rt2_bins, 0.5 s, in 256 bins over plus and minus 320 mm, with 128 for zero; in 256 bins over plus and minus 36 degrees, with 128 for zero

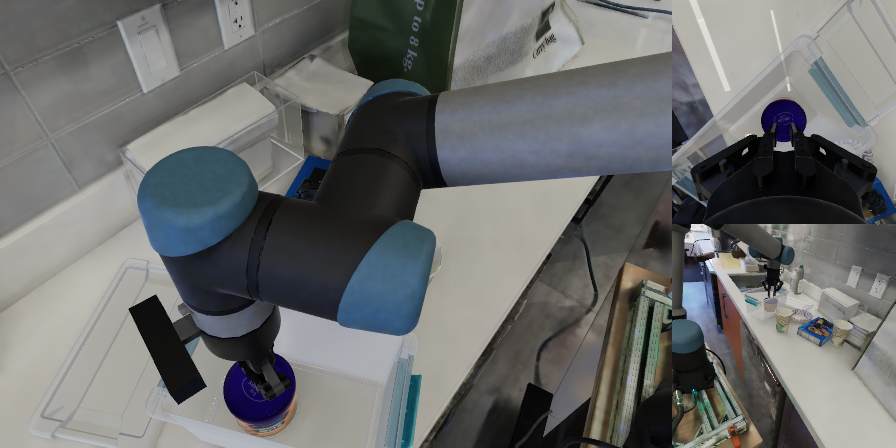R 430 396 107, -1 0 -100, 99 -13 -1, 20. Camera 223 471 607, 46 -44 -77, -69 -72 0

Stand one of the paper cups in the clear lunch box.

0 129 128 156 128 128 128 196
